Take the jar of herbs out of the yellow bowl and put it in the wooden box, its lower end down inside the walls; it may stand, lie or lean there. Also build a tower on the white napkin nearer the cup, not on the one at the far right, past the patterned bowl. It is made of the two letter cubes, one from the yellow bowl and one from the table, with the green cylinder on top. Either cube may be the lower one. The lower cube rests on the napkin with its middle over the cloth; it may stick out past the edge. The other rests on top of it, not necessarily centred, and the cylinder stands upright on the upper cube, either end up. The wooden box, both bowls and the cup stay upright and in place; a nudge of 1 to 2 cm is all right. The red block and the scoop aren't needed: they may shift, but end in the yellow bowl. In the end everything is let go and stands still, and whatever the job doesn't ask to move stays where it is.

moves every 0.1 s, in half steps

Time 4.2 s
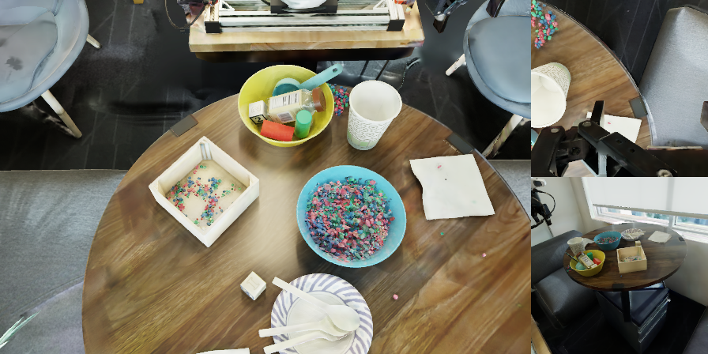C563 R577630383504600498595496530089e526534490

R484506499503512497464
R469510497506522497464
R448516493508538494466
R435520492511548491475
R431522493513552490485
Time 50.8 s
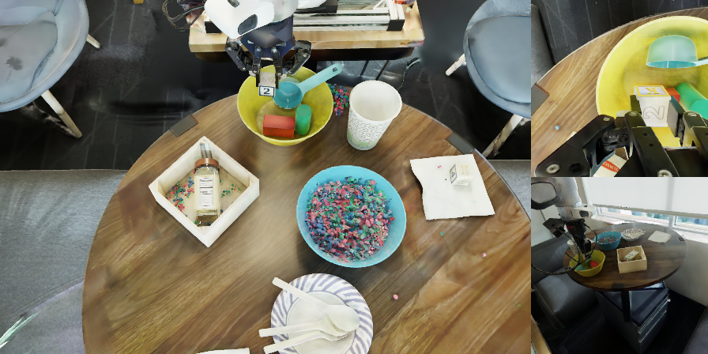C563 R499654375500600500599500486029e518534481

hold
hold
hold
R507468499
R513432496
R547406481
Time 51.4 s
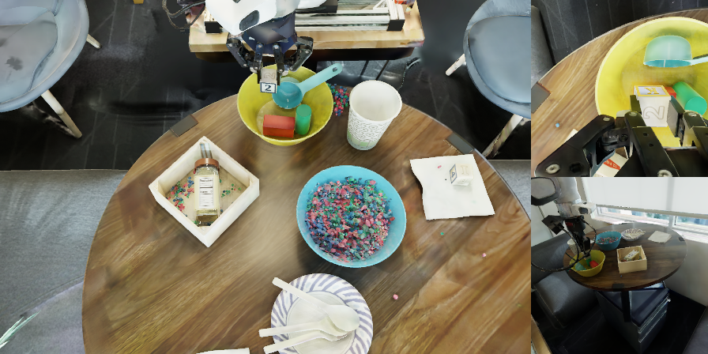C563 R501650375500600501599500486029e518534482

R578394467500498500490
R597424462
R605458457
R603488459
R578504467
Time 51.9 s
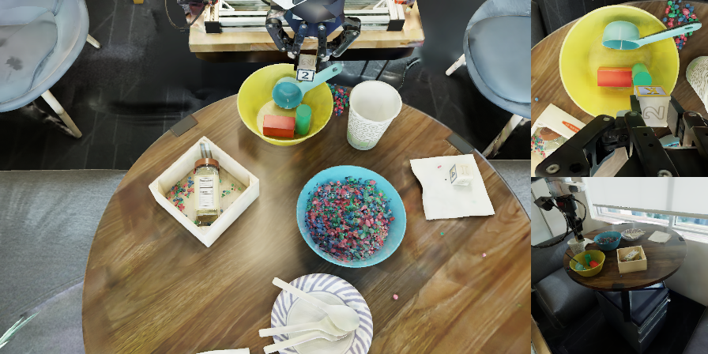C563 R516637369497600500599503488029e520534484

R576512463503498494490
R580514459501498493490
R593514454501500493490
R580512459501500493490
R585512457501500493490
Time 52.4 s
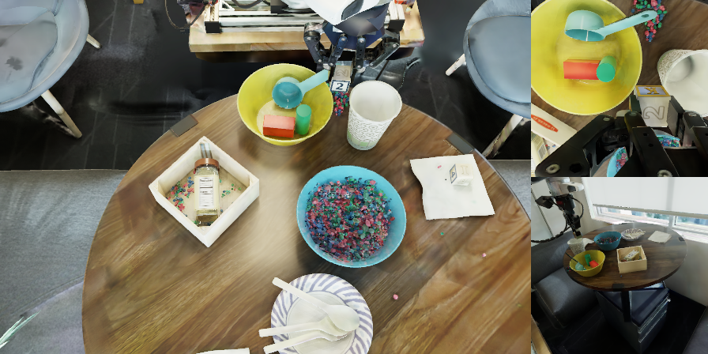C563 R529638364497600500599503489029e522534478

R588512455501500493490
R596514452
R582512457
R585514457
R588514455
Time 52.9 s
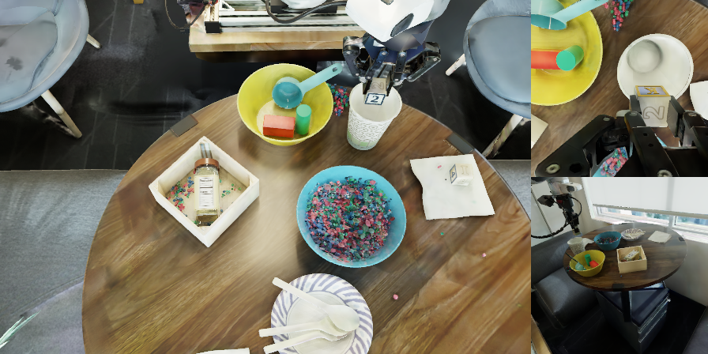C563 R543639359498600500599502489029e525535471

R596514452
R583514459
R586514459
R588514457503500494490
R596514454
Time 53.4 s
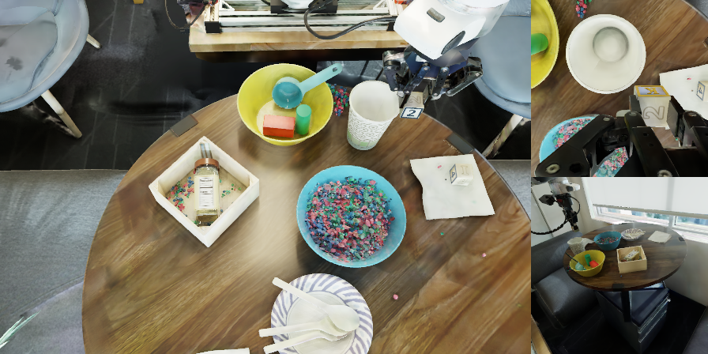C563 R557640352498600499599502490029e528537463

R583512462
R585516460
R586518459
R593520454504498496490
R579520460
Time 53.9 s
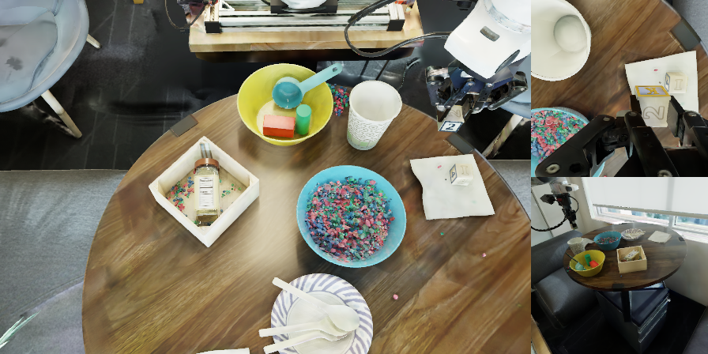C563 R571641347499600500600501490029e532540455

R578534462
R576548460
R580558459
R564550464
R545566469
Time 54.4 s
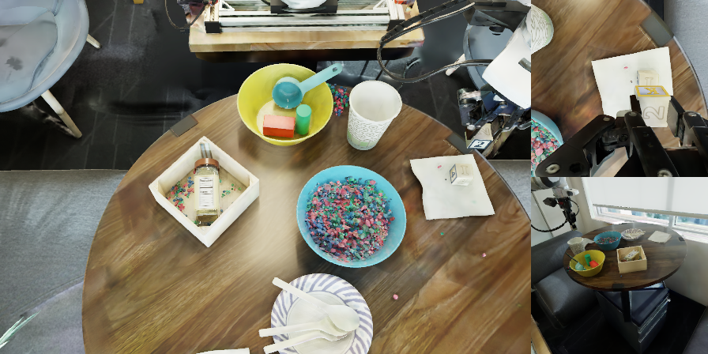C563 R583648343500600502600500491029e536545446

R527572476
R515576479
R514572483
R511558486
R510550490
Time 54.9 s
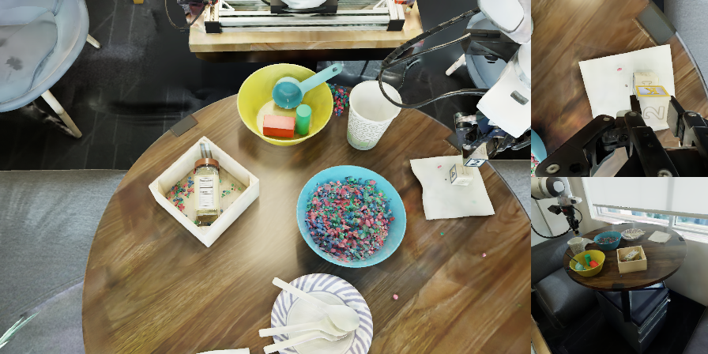C563 R585659341500600503600500490029e538548441

R508542491
R507538493
R507536496
R506536497497498500490
R506530497
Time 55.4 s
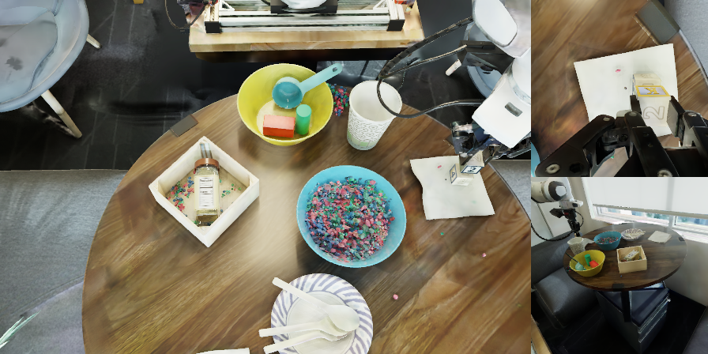C563 R585663340500600503600500491029e539550438

R506530497
R506530497
R506528497
R506524497
R504520499
